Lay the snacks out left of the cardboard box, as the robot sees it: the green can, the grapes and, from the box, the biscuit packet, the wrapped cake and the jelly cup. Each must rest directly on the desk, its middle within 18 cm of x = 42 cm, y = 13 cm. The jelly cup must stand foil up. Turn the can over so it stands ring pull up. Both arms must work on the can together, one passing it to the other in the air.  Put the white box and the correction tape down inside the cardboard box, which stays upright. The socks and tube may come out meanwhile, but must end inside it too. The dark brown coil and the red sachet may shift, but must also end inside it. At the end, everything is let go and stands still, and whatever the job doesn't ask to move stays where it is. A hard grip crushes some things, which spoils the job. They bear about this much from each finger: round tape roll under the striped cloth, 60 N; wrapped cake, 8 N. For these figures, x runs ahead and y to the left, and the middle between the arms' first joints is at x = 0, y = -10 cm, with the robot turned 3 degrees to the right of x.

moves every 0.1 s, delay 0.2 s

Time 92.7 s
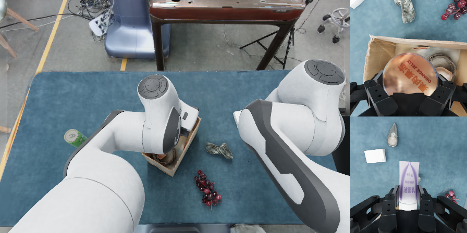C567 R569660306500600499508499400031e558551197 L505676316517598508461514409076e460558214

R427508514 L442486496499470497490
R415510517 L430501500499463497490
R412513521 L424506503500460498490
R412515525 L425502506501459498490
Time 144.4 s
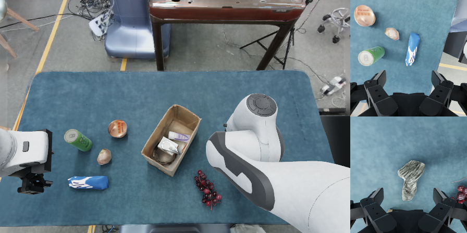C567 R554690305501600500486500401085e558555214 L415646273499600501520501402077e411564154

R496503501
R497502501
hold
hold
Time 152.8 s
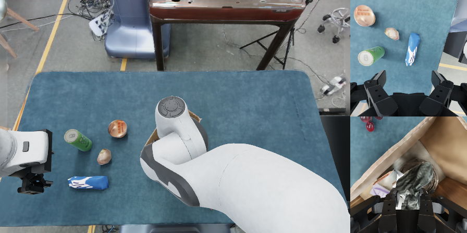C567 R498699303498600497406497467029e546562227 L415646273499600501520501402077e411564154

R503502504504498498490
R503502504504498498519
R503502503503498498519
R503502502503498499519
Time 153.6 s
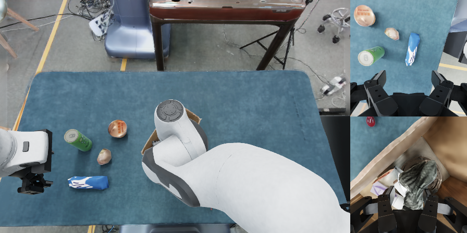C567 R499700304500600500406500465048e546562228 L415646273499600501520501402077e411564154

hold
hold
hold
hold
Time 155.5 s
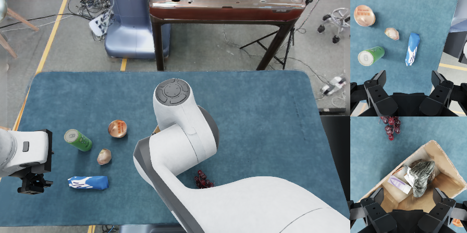C567 R505671300502600501407502463085e550553205 L415646273499600501520501402077e411564154

R568504416496491502500
R557520426497492503500
R547537436497494503500
R532545453498495503500
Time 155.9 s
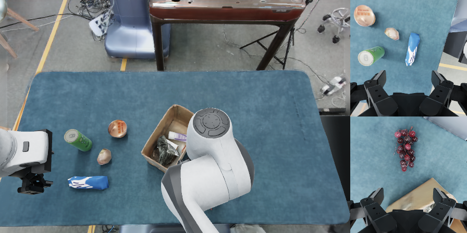C567 R525674280504600495411502455085e555551187 L415646273499600501520501402077e411564154

R521547467499497503500
R511532482499498504500
R505517492499498504500
R501508498498499504500
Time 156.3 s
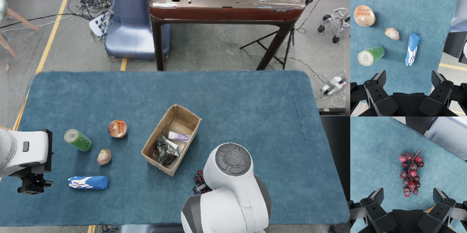C567 R535685266505600495413502451085e557551178 L415646273499600501520501402077e411564154

R499504501498499503500
R499503501498500503500
R499503501498500503500
R499503501498499503500
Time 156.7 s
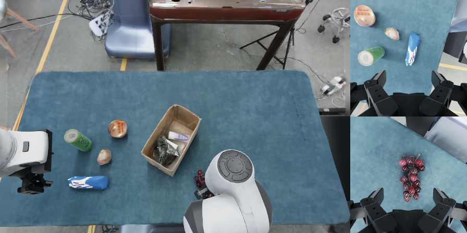C567 R536688264505600495413502451085e557551179 L415646273499600501520501402077e411564154

R499503501
R498502501
R497501502
R497500502
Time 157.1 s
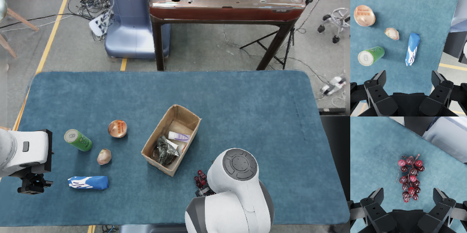C567 R537688264502600493413499451085e557551180 L415646273499600501520501402077e411564154

R498499501
hold
hold
hold
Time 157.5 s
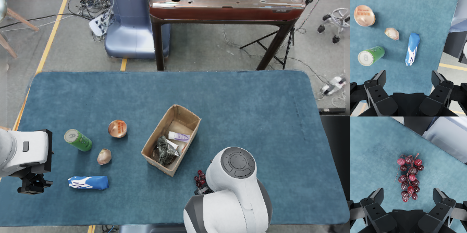C567 R536689265502600493413498450085e557551181 L415646273499600501520501402077e411564154

hold
R499512499501501500500
R498524499
R498535498501502500500
R498542495
R499542494
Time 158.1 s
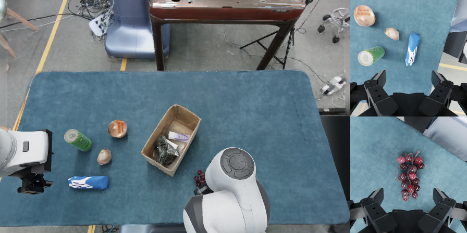C567 R535691266502600495414499450085e556551184 L415646273499600501520501402077e411564154

R499539494
R500535495
R500532496
R501531497
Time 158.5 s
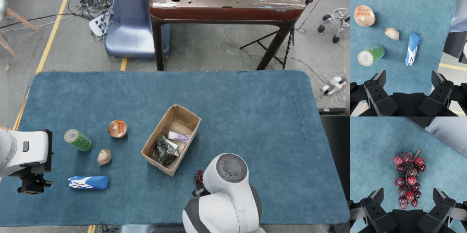C567 R535702265501600494413498450085e554551197 L415646273499600501520501402077e411564154

R502531497
R501528497
R501525498
R500517499
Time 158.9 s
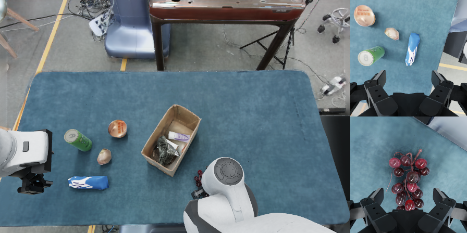C567 R535711264501600494413498451085e553553208 L415646273499600501520501402077e411564154

R501509501
R501504503
R501500503
R501500503502501499460
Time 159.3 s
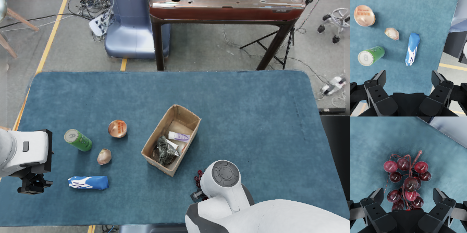C567 R535716263501600493413497451085e553555216 L415646273499600501520501402077e411564154

R502500502502501499460
R502500501502500499460
R501500499501499499460
R500501498500499500460
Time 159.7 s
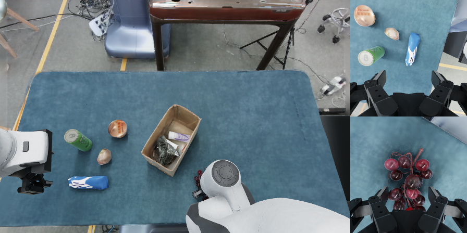C567 R535716264501600494412498452061e553556216 L415646273499600501520501402077e411564154

R500501498500500500460
R500501498500500500460
R500501498500500500460
R500501498
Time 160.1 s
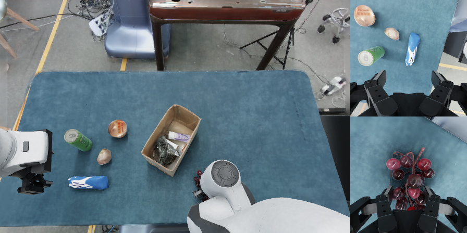C567 R535716264502600495412499452051e553555216 L415646273499600501520501402077e411564154

R500501498
R500501498
R500501497
R500501497
R500501497
R500501497
R500501497
R500501497
R499501497
R499501497
R499501497
R499501497
R499501497
R499501497
R499501497
R499501497
R499486497
R499470497
R486458489500495500490
R474448482501489500490
R454447472503482501490
R438451461504477502490
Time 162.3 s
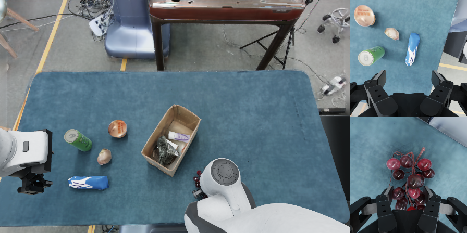C567 R534712264502600493413498452051e552554210 L415646273499600501520501402077e411564154

R426461459504475502490
R422469462504475502490
R420479476503477502490
R418485489501480502490
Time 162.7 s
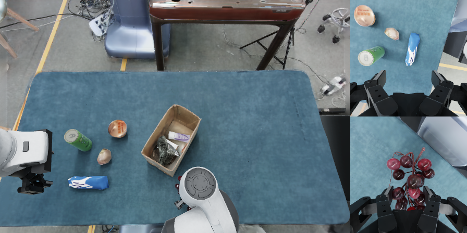C567 R515700257502600497425499434051e551551193 L415646273499600501520501402077e411564154

R416492505500485502490
R414501516498487501490
R415512528497492500490
R417520536495495500490
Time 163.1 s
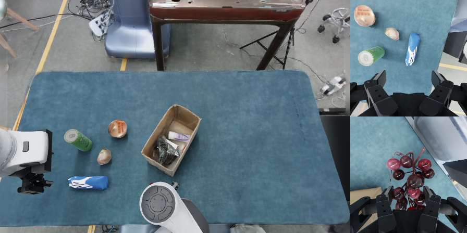C567 R491694254500600504440503420051e548552192 L415646273499600501520501402077e411564154

R425525539494498500490
R432528539494499500490
R450534530495500499490
R464539519497500499490
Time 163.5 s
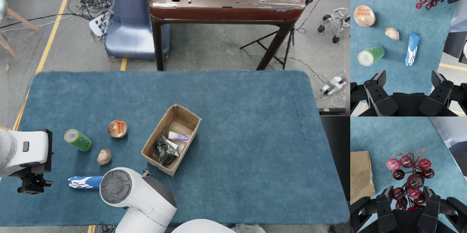C567 R469698264499600503445502417051e540557212 L415646273499600501520501402077e411564154

R477537506
R485531499
R489522497
R491515497
